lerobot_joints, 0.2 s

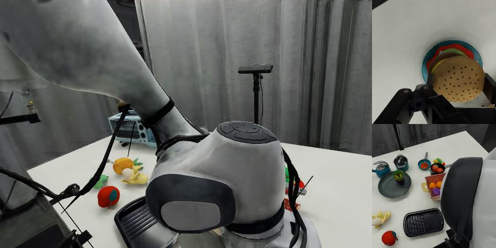R joints -35 25 -9 -131 11 155 -28, 369 -371 55, 0 1 -100, 43 90 1, 65. Camera 175 -469 486, 67 67 -32, 66 -74 -15
{"j1.pos": -34.6, "j2.pos": 24.6, "j3.pos": -9.3, "j4.pos": -131.2, "j5.pos": 10.8, "j6.pos": 155.4, "j7.pos": -27.9, "grip.pos": 74}

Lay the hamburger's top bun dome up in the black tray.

{"j1.pos": -32.5, "j2.pos": 17.7, "j3.pos": -11.5, "j4.pos": -134.1, "j5.pos": 7.9, "j6.pos": 151.9, "j7.pos": -25.7, "grip.pos": 28}
